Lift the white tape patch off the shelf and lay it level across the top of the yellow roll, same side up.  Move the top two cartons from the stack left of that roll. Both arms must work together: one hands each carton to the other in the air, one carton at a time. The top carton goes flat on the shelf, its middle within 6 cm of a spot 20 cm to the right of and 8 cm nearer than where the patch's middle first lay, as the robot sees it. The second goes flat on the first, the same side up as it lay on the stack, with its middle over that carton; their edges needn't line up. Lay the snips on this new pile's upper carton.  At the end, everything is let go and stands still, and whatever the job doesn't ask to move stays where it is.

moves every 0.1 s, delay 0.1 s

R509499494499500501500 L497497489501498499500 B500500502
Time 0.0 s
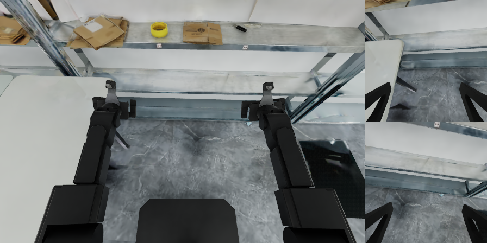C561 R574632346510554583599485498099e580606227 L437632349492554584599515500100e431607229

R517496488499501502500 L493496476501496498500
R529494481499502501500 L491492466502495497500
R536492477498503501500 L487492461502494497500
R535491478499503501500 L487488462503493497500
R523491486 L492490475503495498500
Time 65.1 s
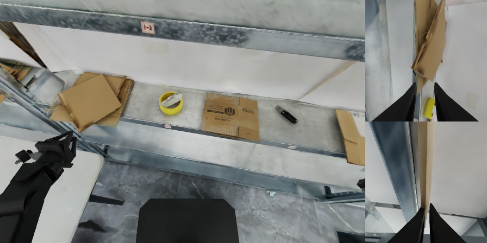C560 R679641285543501590499400501006e630579216 L409629311502539592501408539025e413593192

R505504500 L495505497
R504503499 L495503499
R504501500 L495502499
R503500500 L495502499
R502499501501501500525 L495503498e507504499
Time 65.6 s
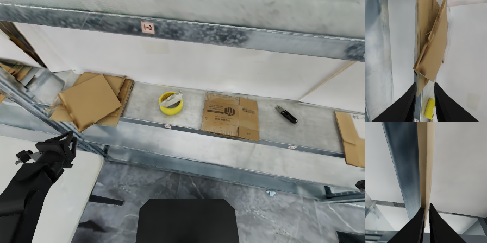C560 R680642284544501590499400502006e629581217 L409630311501540591501409540025e413593192

R502500500501501501525 L497503499e507504499
R502500500501501501520 L500502500
L502502500
R499501497 L502501499
R497501492 L502501499
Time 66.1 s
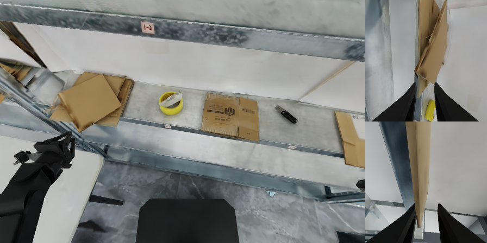C560 R680642284544500590499400501029e628581217 L408630311500541591501409541025e415594192

R492499483
R487498474
R485488472
R487475477
R491472490500495499500
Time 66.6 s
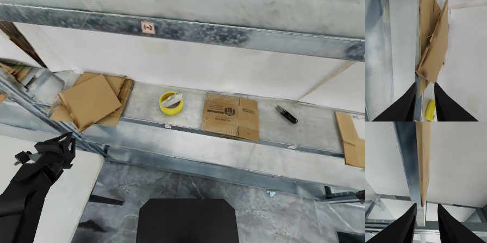C560 R675640272549501587501400501029e630577208 L408631311500541591501409541025e415594192

R495471500500495499500
R495474502501497499500
R495474500500496499500
R498478500499497499500
R497481502499496499500
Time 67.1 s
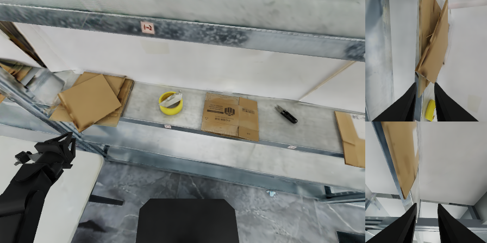C560 R674630270547500588500400500029e635567202 L408631311500541591501409541025e415594192

R498485503500497499500
R499487503
R498488503499497499500
R499486502499497499500
R500485503499497499500e506486497
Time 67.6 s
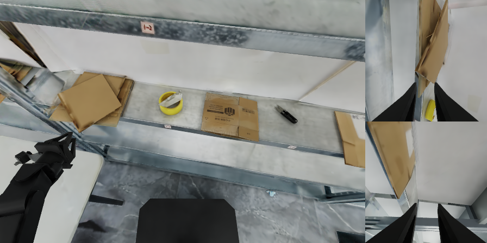C560 R673626269547500588500400500029e638563201 L408631311500541591501409541025e415594192

R499486504500497499500
R500490503
R500494503499497499500
R500494503
R501494503
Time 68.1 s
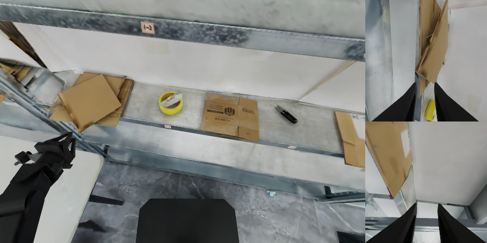C560 R673624269547500588500400500029e638560200 L408631311500541591501409541025e415594192

R500494504
R501495504
R500496503
hold
hold
